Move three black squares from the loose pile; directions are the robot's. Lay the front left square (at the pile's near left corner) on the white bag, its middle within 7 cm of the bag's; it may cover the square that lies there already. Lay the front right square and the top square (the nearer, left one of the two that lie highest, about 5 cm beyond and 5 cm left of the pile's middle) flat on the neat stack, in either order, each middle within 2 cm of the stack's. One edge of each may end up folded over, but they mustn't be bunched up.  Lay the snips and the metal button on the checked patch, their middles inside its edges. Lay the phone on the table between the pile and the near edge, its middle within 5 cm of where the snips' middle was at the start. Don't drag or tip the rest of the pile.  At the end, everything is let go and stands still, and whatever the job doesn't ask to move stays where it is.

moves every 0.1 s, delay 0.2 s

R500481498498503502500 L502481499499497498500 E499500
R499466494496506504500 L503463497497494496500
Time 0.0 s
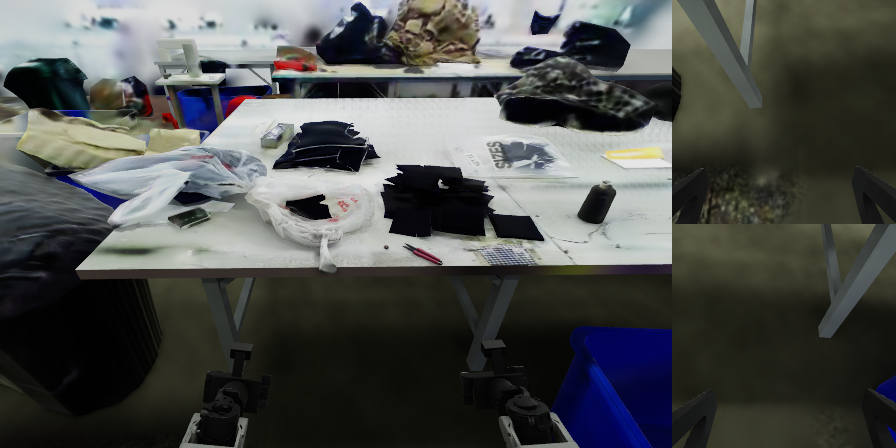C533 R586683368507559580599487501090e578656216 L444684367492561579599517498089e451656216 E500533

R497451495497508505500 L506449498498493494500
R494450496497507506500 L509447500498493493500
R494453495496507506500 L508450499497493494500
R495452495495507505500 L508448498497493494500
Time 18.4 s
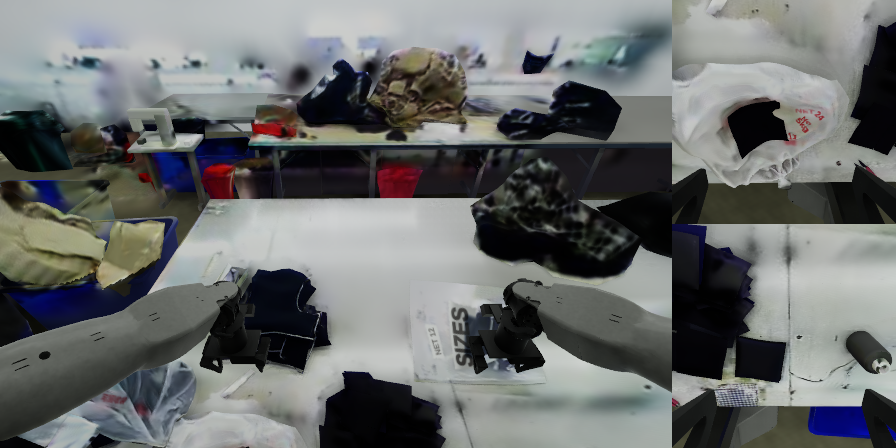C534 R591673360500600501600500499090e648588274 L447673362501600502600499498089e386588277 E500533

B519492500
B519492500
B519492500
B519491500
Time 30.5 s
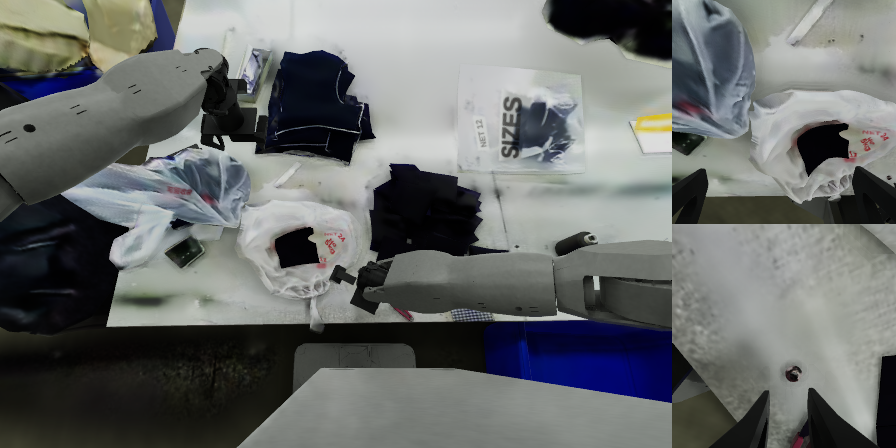C570 R519732283499600500542500591023e611622265 L444665357501600502600499499089e385580272 E500569

R499507502e497507490
R500509499
R501509495
R498504497
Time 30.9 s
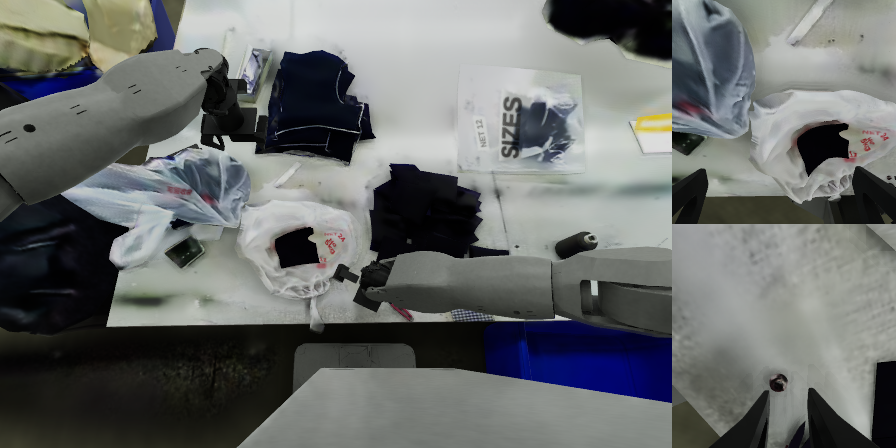C570 R521736285499600501542499591023e611623264 L444665357501600502600499499089e385580272 E500569

R497503500
R497505501e497505492
R498504502e498506491
R499504497
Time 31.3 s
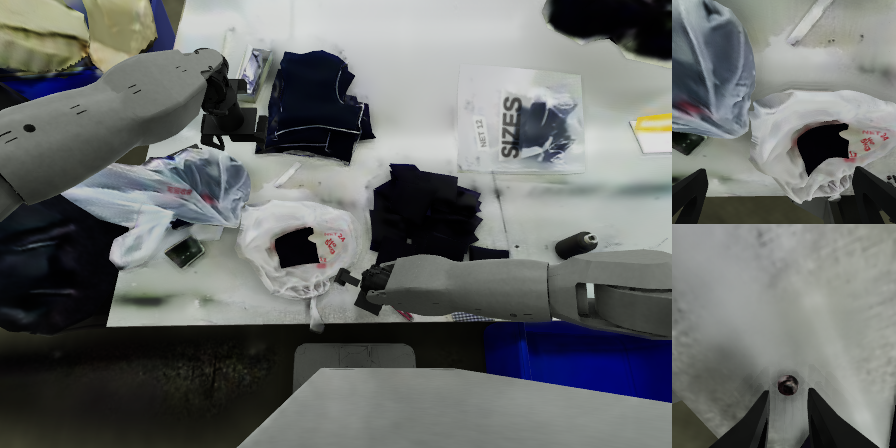C570 R522738284500600500542500591023e610624263 L444665357501600502600499499089e385580272 E500569

R500503495
R499501499500499500495
R500501499500500500495
R501500499500500500495
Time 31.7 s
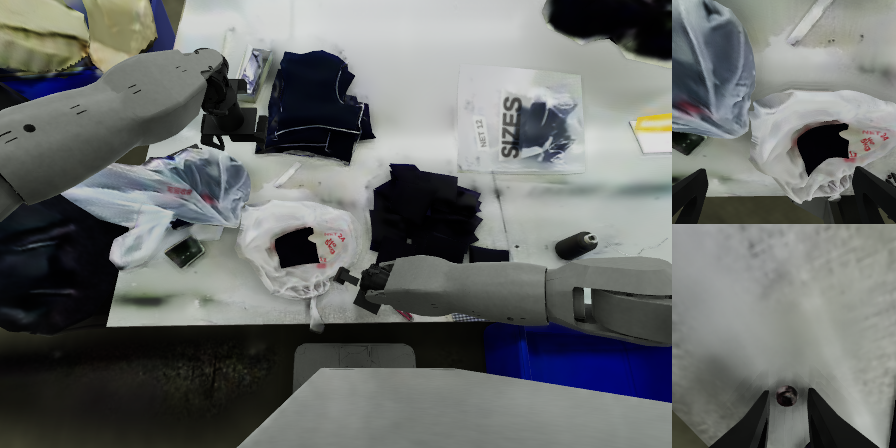C570 R521739284499600501542500591023e609626261 L444665357501600502600499499089e385580272 E500569

R501500500500500500495
R500500500500500500495
R500500501501500500495
R502500501501500499495
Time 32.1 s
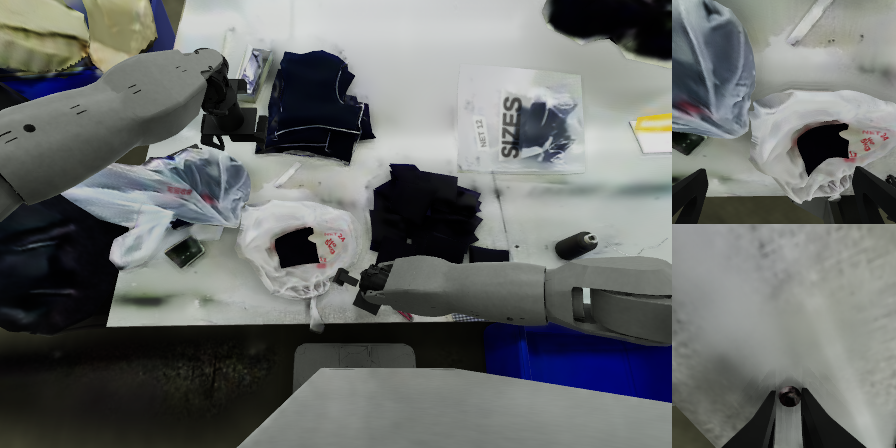C570 R521739284499600500542501591015e609626261 L444665357501600502600499499089e385580272 E500569

R502500502501500499495
R502500502501500500495
R501500502501500500507
hold
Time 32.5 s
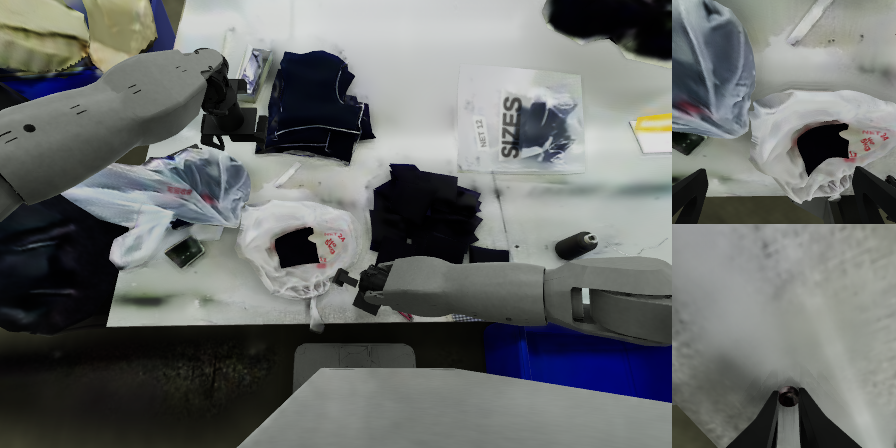C570 R521739283500600500542501591013e609626261 L444665357501600502600499499089e385580272 E500569

hold
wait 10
R509481501500498500500
R518462501500496500500
R531467501500495500500
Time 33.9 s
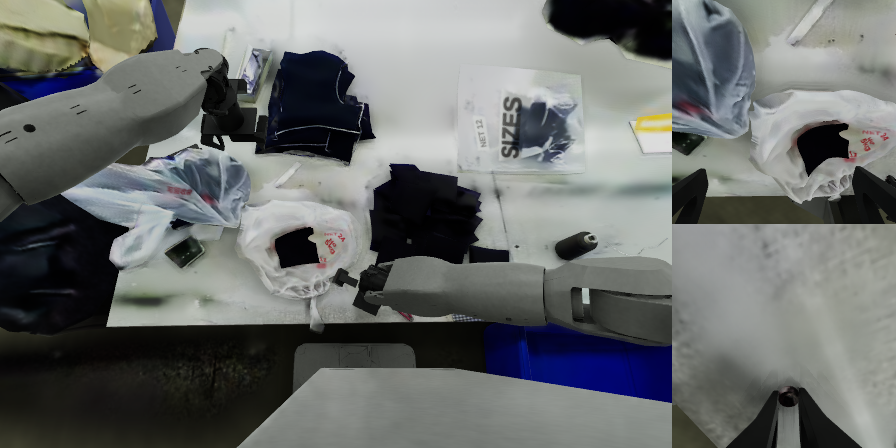C570 R521739283500600500541500591013e610625261 L444665357501600502600499499089e385580272 E500569

R539479513502495500500
R542490511502495500500
R527494501499497500500e522493487
R524495500499497500500e521497482
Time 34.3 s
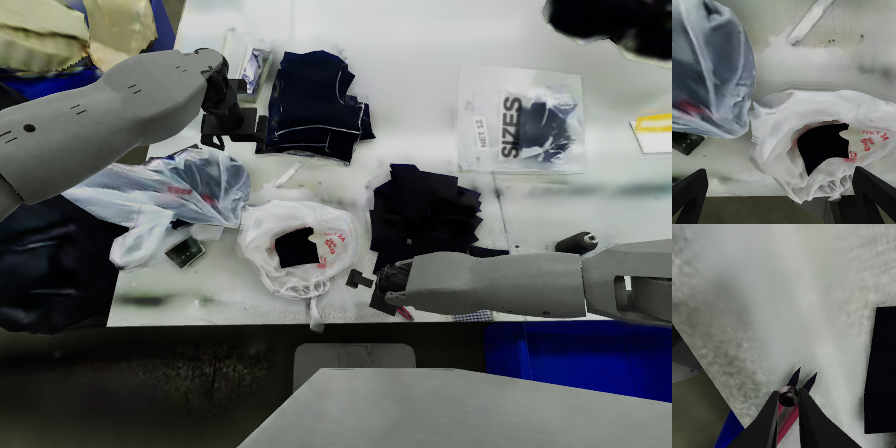C569 R532731284500600501535499594013e620617266 L444665359501600502600499499089e385580273 E500569

R528498493499496500500
R537500486497494500500
R529497498499497499500e520492486
R527493509501498499500e520494483
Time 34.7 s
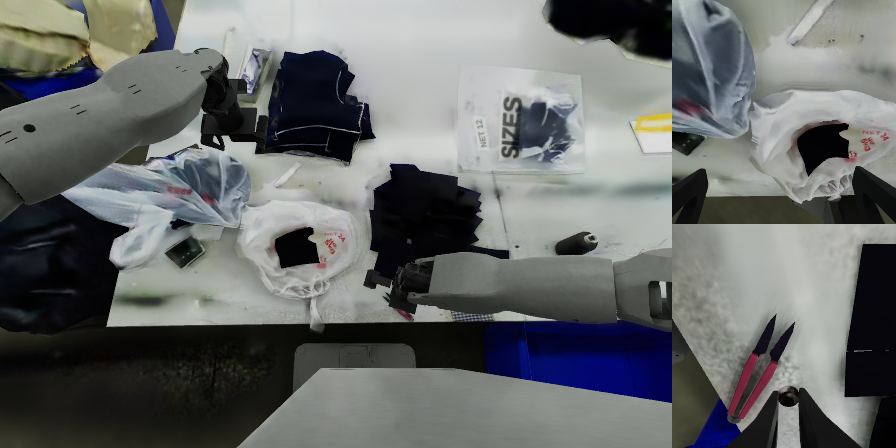C569 R543731283499600500528500596013e629614262 L444665359501600502600499499089e385580273 E500569

R529495505502497501500
R537500487497495500500
R529499493498497499500
R526495504500497500500e517494481
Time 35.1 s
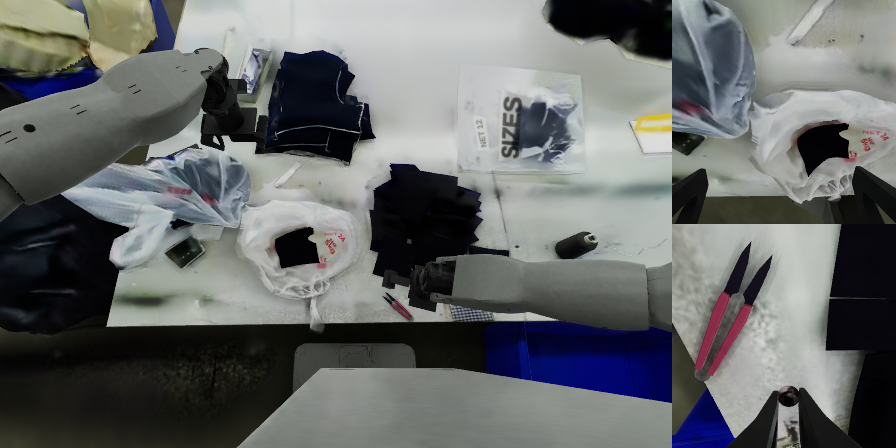C569 R554731284499600501523499597013e636610258 L444665359501600502600499499089e385580273 E500569

R526493510502496501500e519494477
R537496499500495500500
R533502482496498499500
R530499492498498499500e515492481
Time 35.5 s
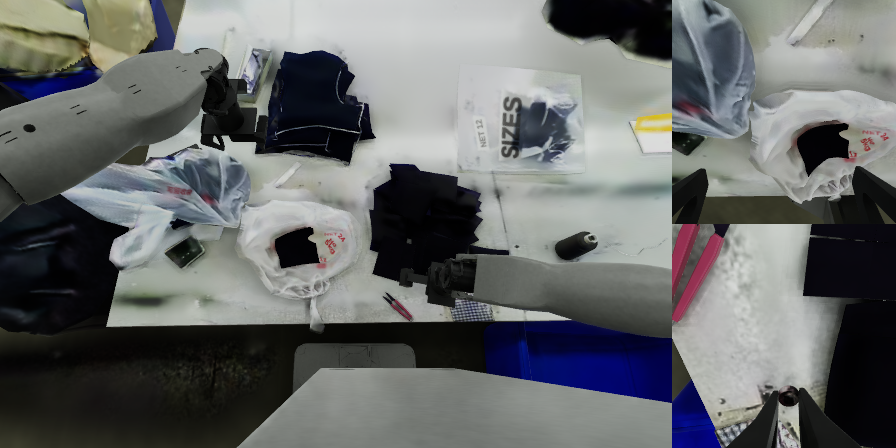C570 R565729286499600504516497599013e643606252 L444665357501600502600499499089e385580272 E500569

R527495504501496501500e515493479
R534496501501495501500
R528500490498498499500
R529499493498498499500e512493482
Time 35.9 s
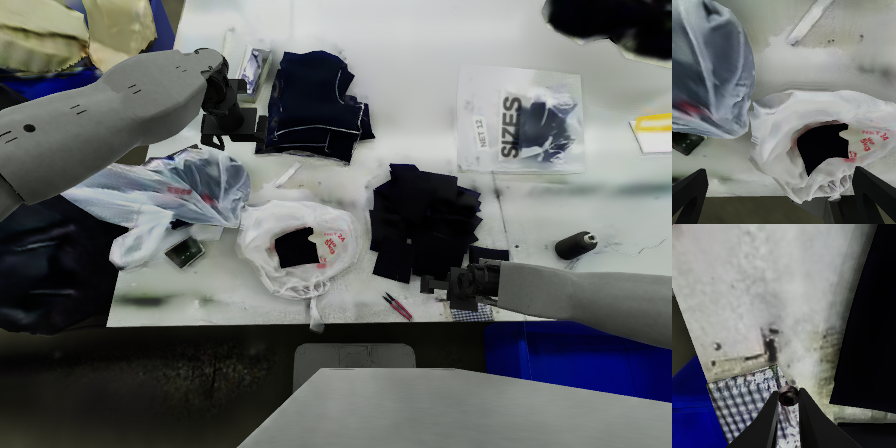C570 R577730284499600503510497599013e649603245 L444665357501600502600499499089e385580272 E500569

R528497500499496500500e512494479
R531498499500496500500
R529501488498498499500
R520506492499498500500
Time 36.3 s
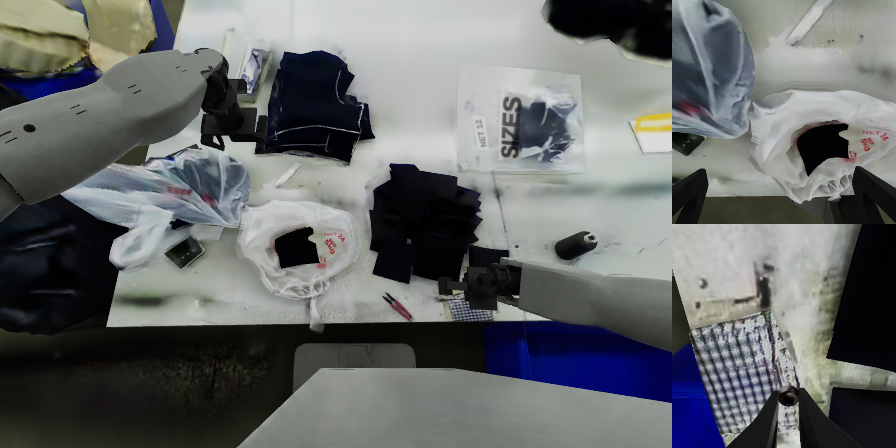C570 R588729285499600503505497600013e653600240 L444665357501600502600499499089e385580272 E500569

R510508499e499506488
R505509501500498500500e496510489
R502510496
R502511489497499500500
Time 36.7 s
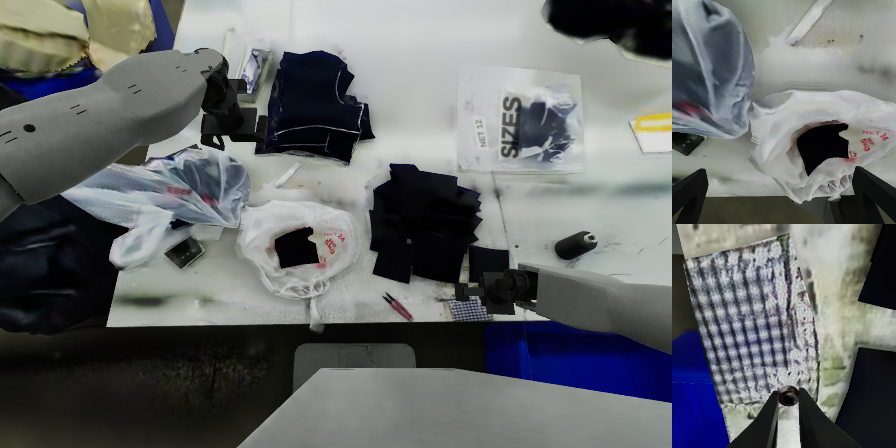C570 R598732284501600503502497600013e656598236 L444665357501600502600499499089e385580272 E500569

R501507493
R501504500499499501500
R500503502e498504495
R500502502e498504494
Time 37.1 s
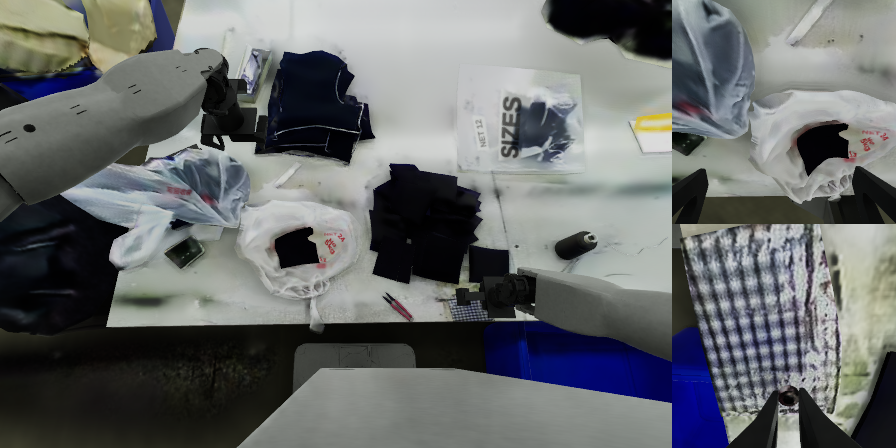C570 R600737280501600500500500600013e655601234 L444665357501600502600499499089e385580272 E500569

R498502498
R497503493
R496501496499500500514
R496499500500500500510
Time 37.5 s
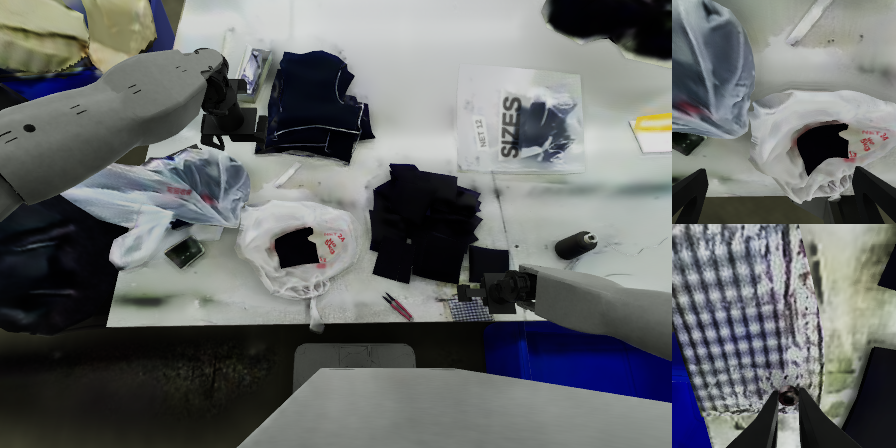C570 R601738282501600501499499600013e654602233 L444665357501600502600499499089e385580272 E500569

R496498501500500501505
R496498501
R497498501
R498498500
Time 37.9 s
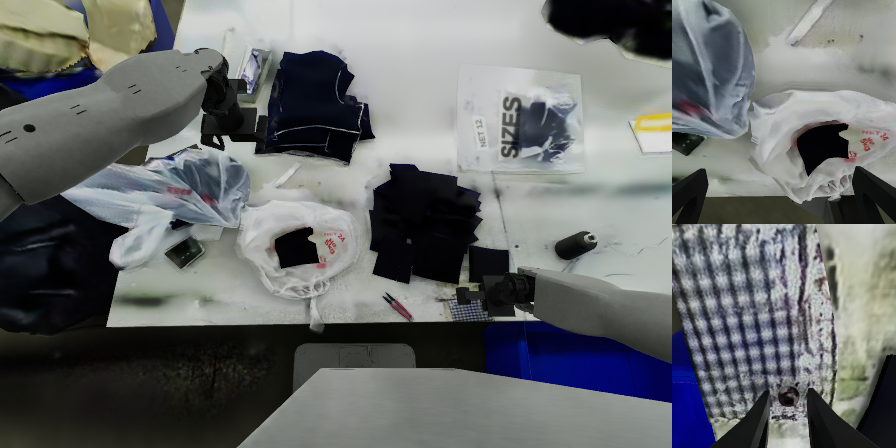C570 R600738281500600501499499600023e654602233 L444665357501600502600499499089e385580272 E500569

R498498500
R498498500
R499498500
hold
R493481500500504500516
R487463499500509500516
R474469498500512500509
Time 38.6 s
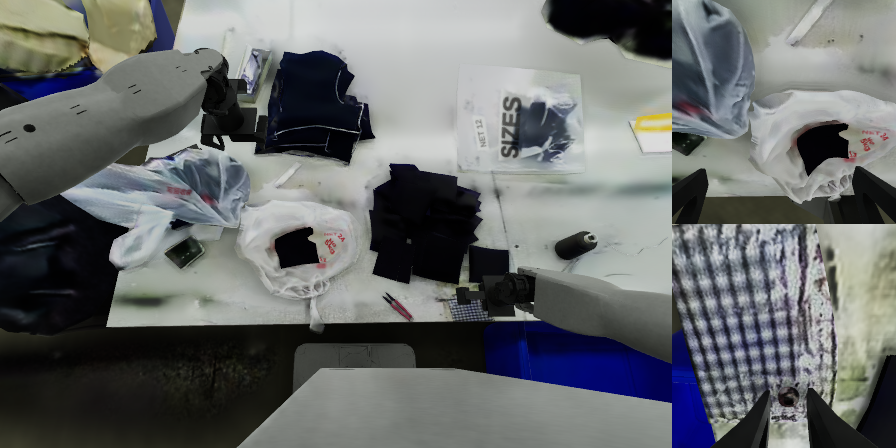C570 R600738281500600500500500600026e654602233 L444665357501600502600499499089e385580272 E500569

R471487496500513499500
R466499491500512500500
R456502485499511502500
R458501487499512501500
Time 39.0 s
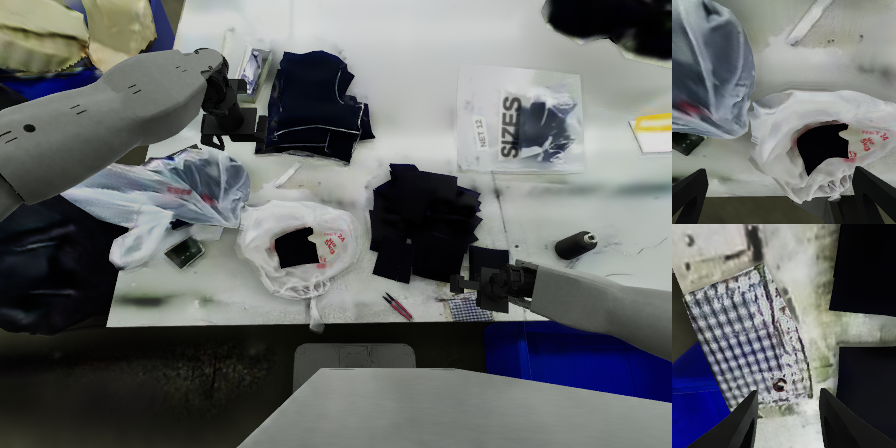C570 R592728283502600502517498598037e655602231 L444665357501600502600499499089e385580272 E500569

R461501490499512501500
R460500492499512501500
R459501489499512501500
R458501488499512501500
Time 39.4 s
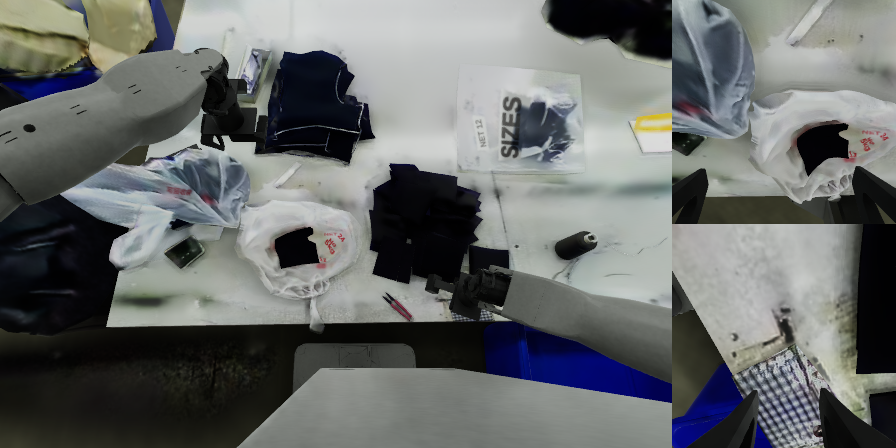C570 R577728280501600502534498594037e649610230 L444665357501600502600499499089e385580272 E500569

R459498493499512501500e485502538
R461493512502513500500e482506532
R461492515503513500500e480511522
R469495505501507501500
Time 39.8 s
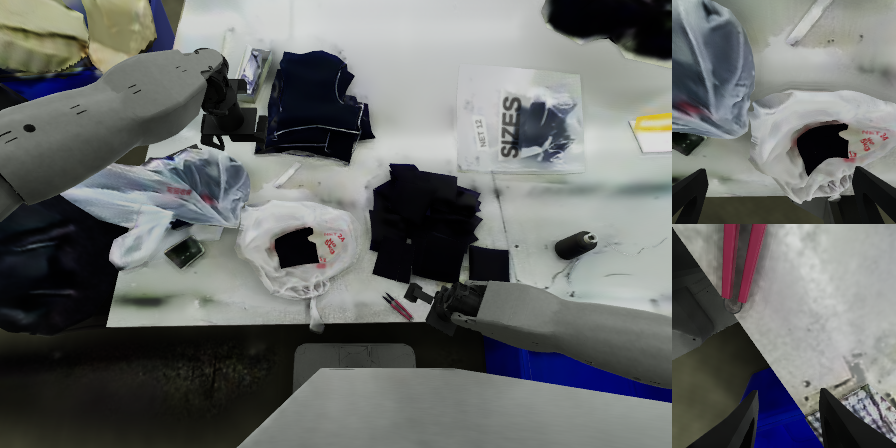C570 R564731272501600498550501587037e643614234 L444665357501600502600499499089e385580272 E500569

R477499498500505501500
R484502493499506500500
R486503494499506500500e491504508
R486503494499505500500e492500516
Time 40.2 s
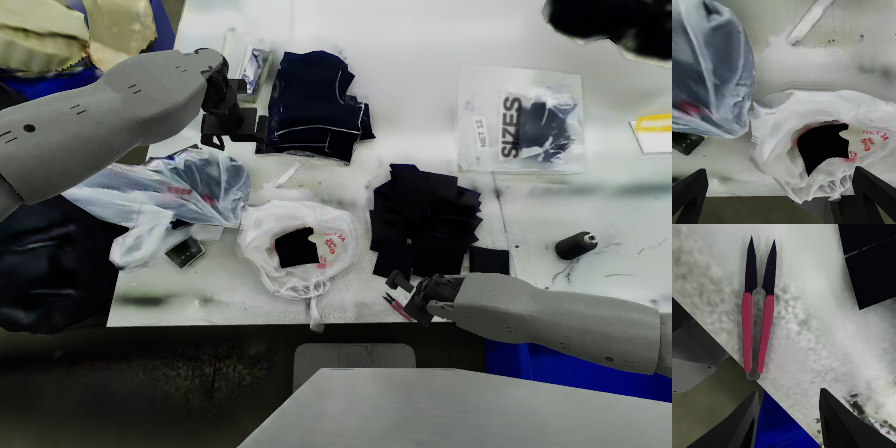C569 R551728278499600501560499580037e637618240 L444665359501600502600499499089e385580273 E500569

R487499502500503500500
R490496514503503500500
R491498507501503501500
R493501499500503500500e496498511
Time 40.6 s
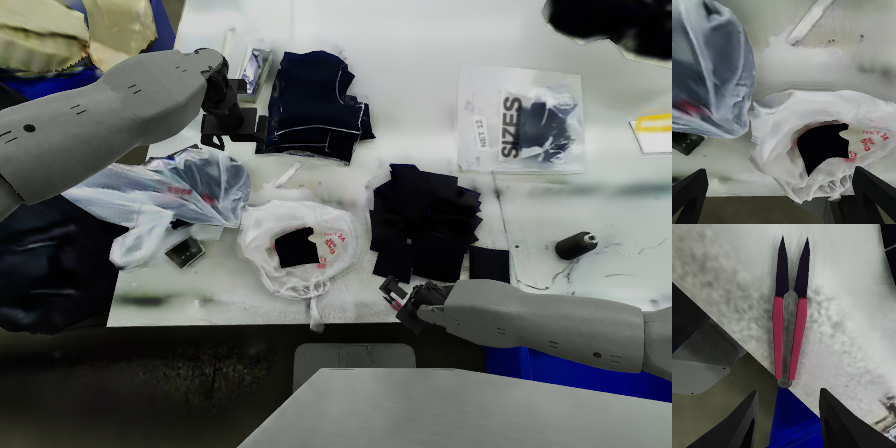C569 R547730274500600499565500576037e634620242 L444665359501600502600499499089e385580273 E500569

R493502496500503500500e495497513
R493499500
R495496512
R499497508
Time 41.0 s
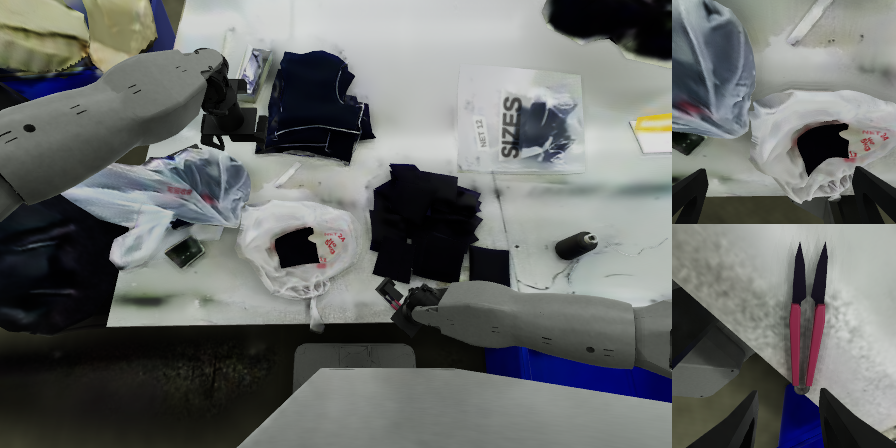C569 R545731271500600498568501574037e633620245 L444665359501600502600499499089e385580273 E500569

R500499502
hold
hold
R501506502
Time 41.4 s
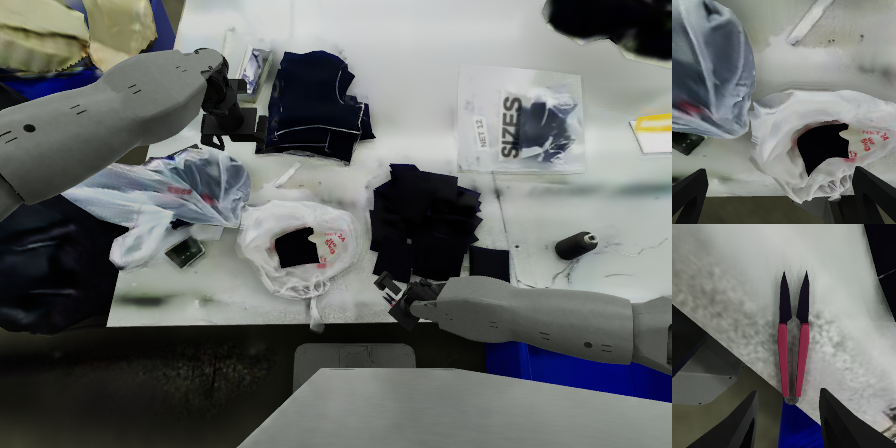C569 R544730275500600500568500573037e632620246 L444665359501600502600499499089e385580273 E500569

R501512504
R500509503
R499507502
R499507502
R499508501
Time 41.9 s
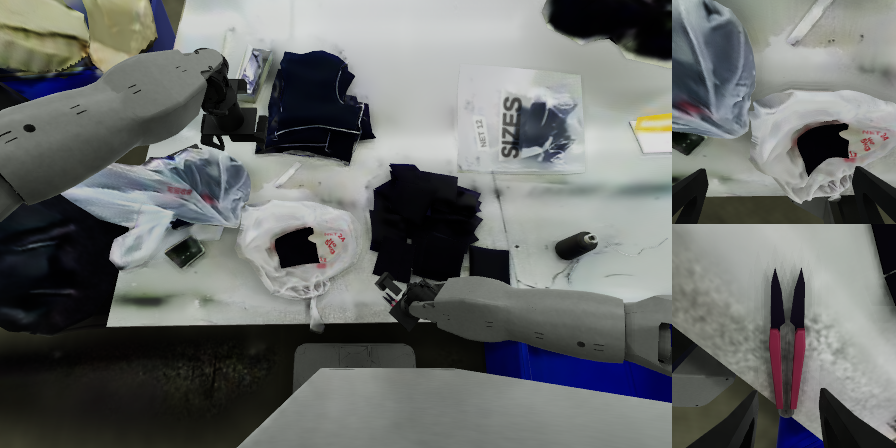C569 R544734275500600500568500573037e631621246 L444665359501600502600499499089e385580273 E500569

R499507501
R499504501
R498504500
R499505500
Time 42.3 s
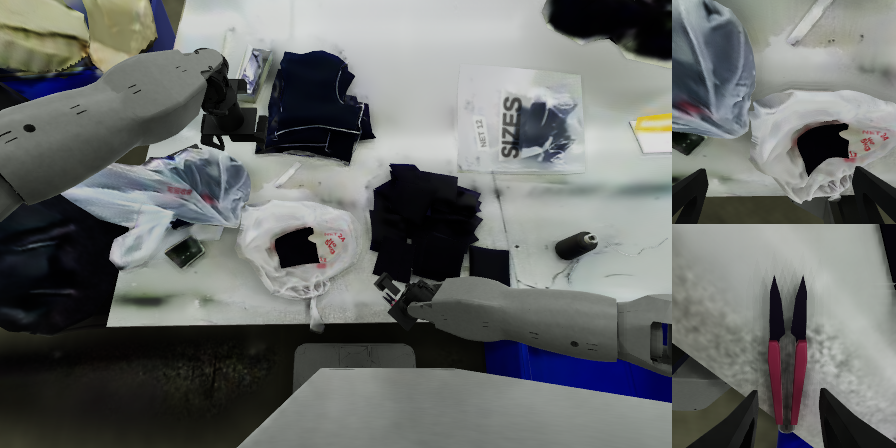C569 R544737276500600500568500573037e629622246 L444665359501600502600499499089e385580273 E500569

R500504500
R500502500
R499502499
R499501500500500500495
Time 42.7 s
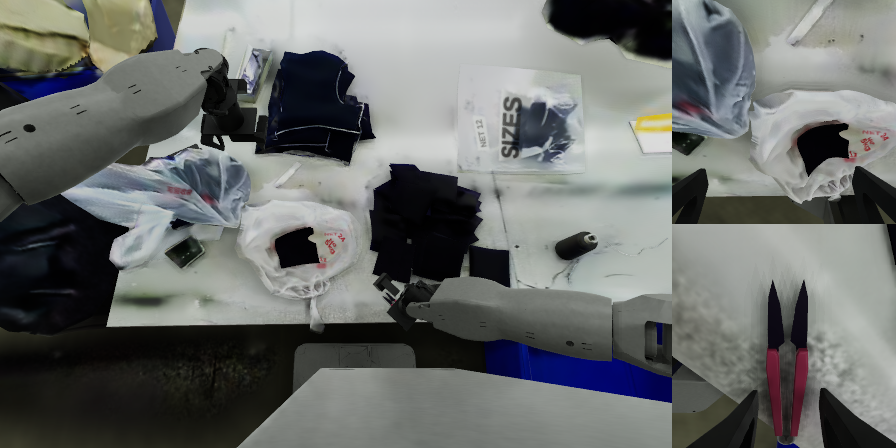C569 R544739276500600500568500573037e628623247 L444665359501600502600499499089e385580273 E500569

R499500500499500500495
R499499500500500500493
R500499500500500500493
R500499499500500500493
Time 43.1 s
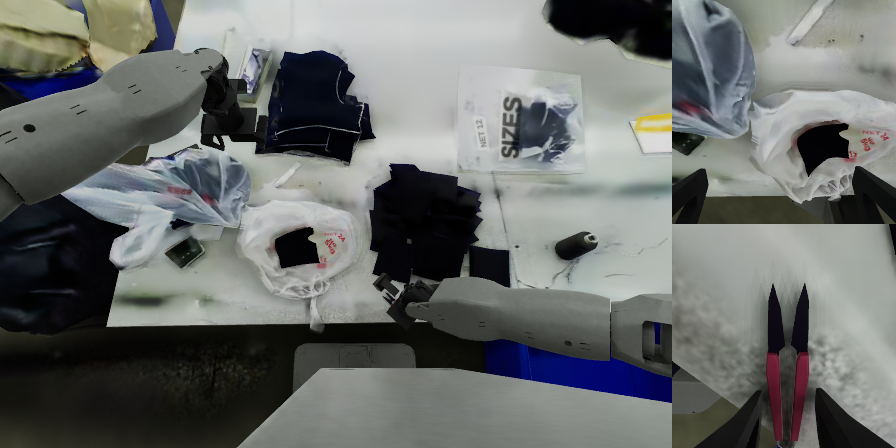C569 R544739276500600500568500573032e628623247 L444665359501600502600499499089e385580273 E500569

R500499500500500500493
R500499500500500500493
R500499500500500500493
R500499500500500500493
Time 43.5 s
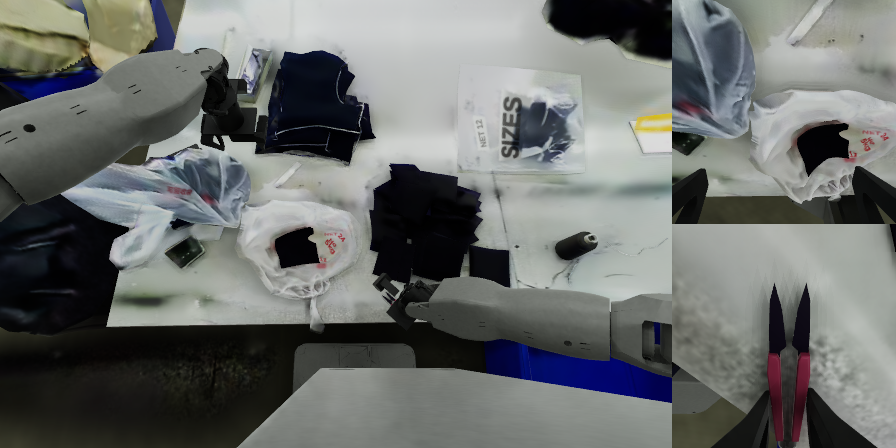C569 R544739276500600500568500573021e628623247 L444665359501600502600499499089e385580273 E500569

R500499500500500500493
R500499500500500500494
R500499500500500500495
R500499500500500500495
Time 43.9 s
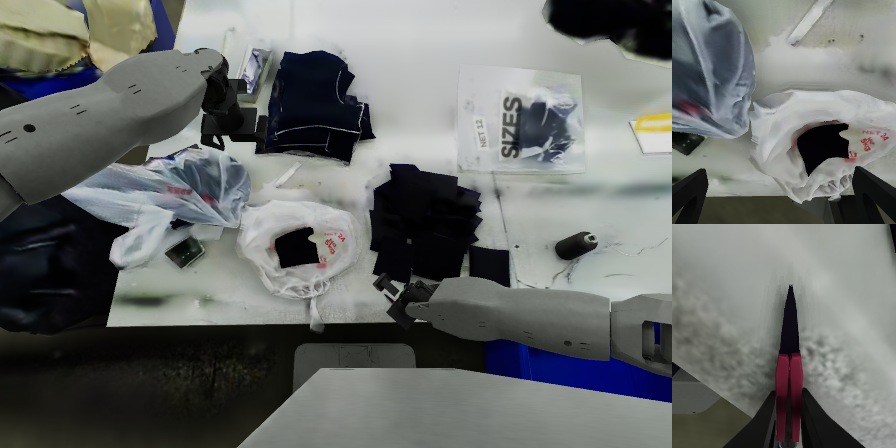C569 R544739276500600500568500573015e628623247 L444665359501600502600499499089e385580273 E500569

R500499500500500500507
hold
hold
hold
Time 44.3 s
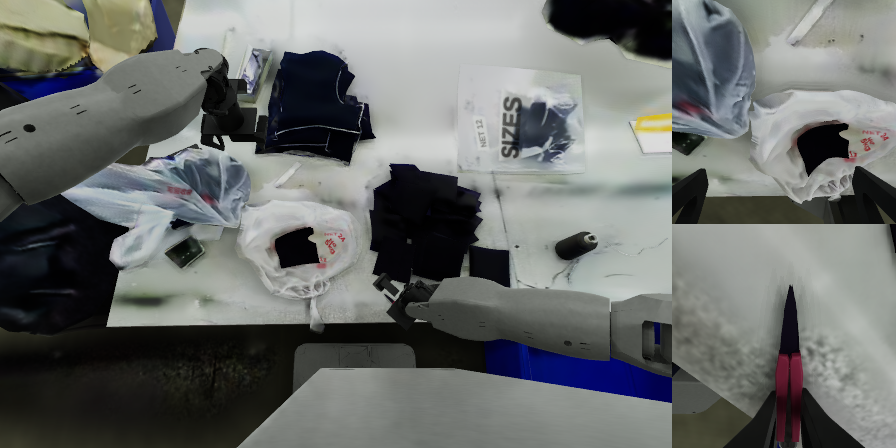C569 R544739276500600500568500573014e628623247 L444665359501600502600499499089e385580273 E500569

R508482500500494500500
R516465500500489500500
R530471503500487500500
R543487510501487499500
R543496511502488498500
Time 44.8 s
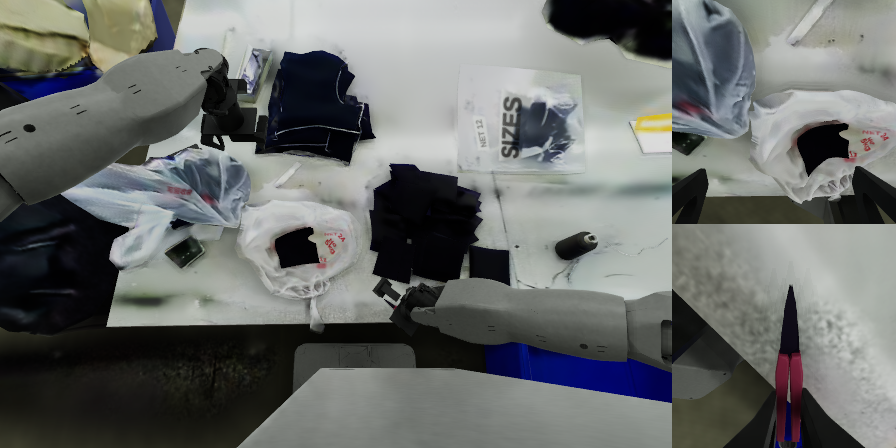C569 R545733273498600499560502580015e633619248 L444665359501600502600499499089e385580273 E500569

R540497507501488499500e522480493
R538496507501487500500e522482488
R538498500500488500500
R540501493499488499500
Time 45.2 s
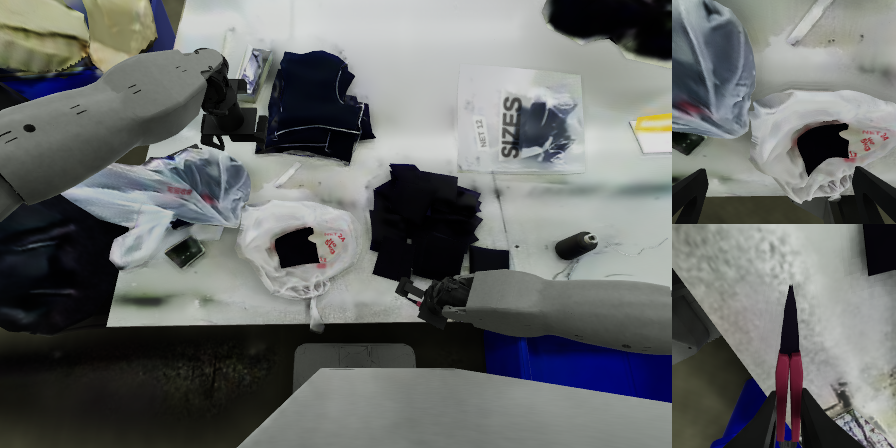C569 R561731278499600501544499590015e642609250 L444665359501600502600499499089e385580273 E500569

R540498502501488500500e519481491
R537495510502488500500e518484487
R539497508502488500500
R539501495498488499500
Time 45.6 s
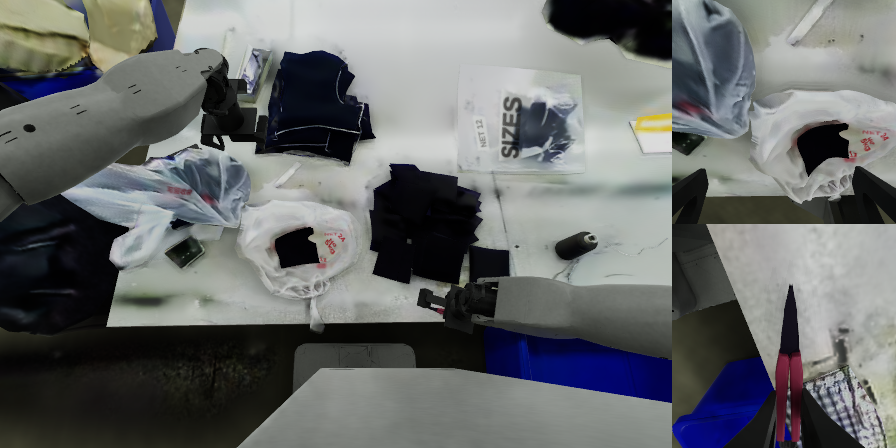C569 R575731275500600500526500597015e649602247 L444665359501600502600499499089e385580273 E500569

R534499498499490499500e513488487
R525497507501493499500e510494483
R516504507502495500500
R513513489498495500500
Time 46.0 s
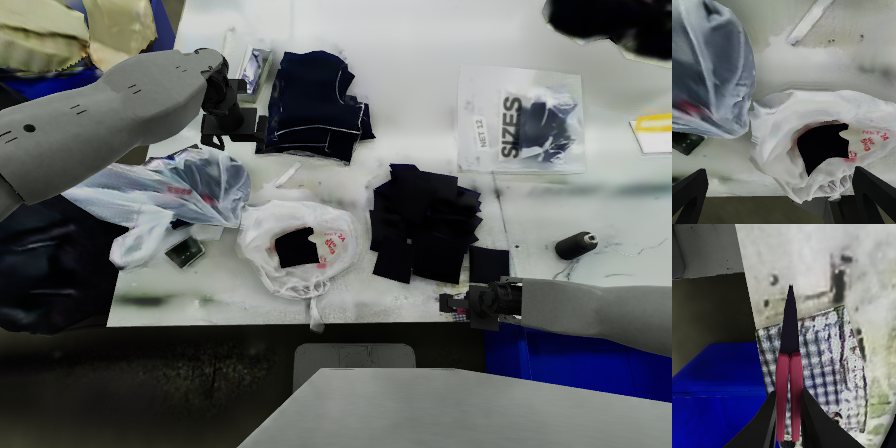C569 R588730277500600500510500599015e654597244 L445665359501600502600499499089e385580273 E500569

R508514490498495500500
R505509498500496500500e498509486
R503506503e498511482
R504507498500498500500e499510482
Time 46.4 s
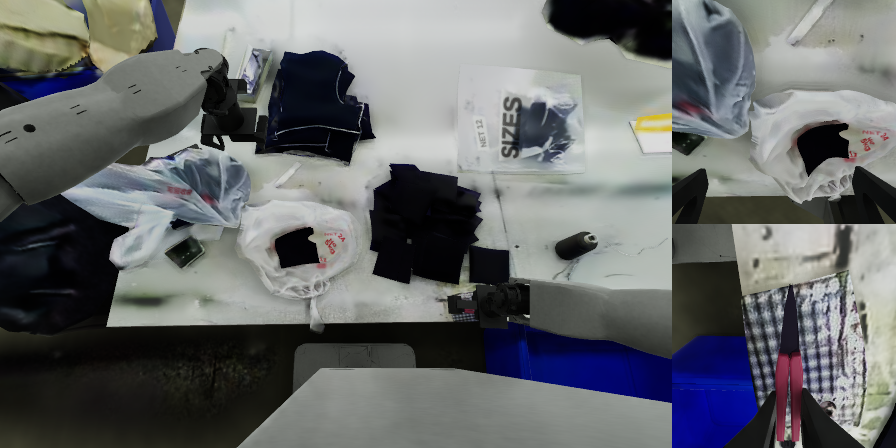C569 R593734276501600500504500600015e655597241 L445665359501600502600499499089e385580273 E500569

R507511485497497500500
R506511485497497500500
R503506497
R501503503e498507488
